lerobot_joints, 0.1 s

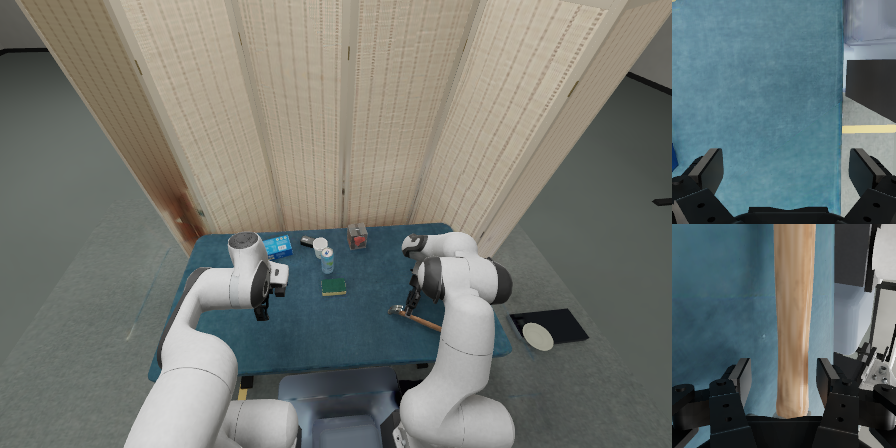R joints -9 41 -6 -105 17 89 43, 402 -286 42, -72 43 -54, -54 13 83, 46. L joints 0 -40 -1 -154 -1 113 46, 328 243 297, -2 0 -100, -100 2 2, 85. Camera -87 42 1128, 68 -3 -73, -4 -100 1
{"right_j1.pos": -9.0, "right_j2.pos": 41.3, "right_j3.pos": -5.5, "right_j4.pos": -104.8, "right_j5.pos": 16.7, "right_j6.pos": 89.2, "right_j7.pos": 42.7, "right_grip.pos": 54, "left_j1.pos": -0.2, "left_j2.pos": -39.8, "left_j3.pos": -1.0, "left_j4.pos": -154.2, "left_j5.pos": -1.0, "left_j6.pos": 113.1, "left_j7.pos": 45.6, "left_grip.pos": 100}

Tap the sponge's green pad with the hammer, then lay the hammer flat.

{"right_j1.pos": -8.4, "right_j2.pos": 38.4, "right_j3.pos": -5.4, "right_j4.pos": -109.3, "right_j5.pos": 16.6, "right_j6.pos": 92.4, "right_j7.pos": 42.2, "right_grip.pos": 54, "left_j1.pos": -0.2, "left_j2.pos": -39.8, "left_j3.pos": -1.0, "left_j4.pos": -154.2, "left_j5.pos": -1.0, "left_j6.pos": 113.1, "left_j7.pos": 45.6, "left_grip.pos": 100}
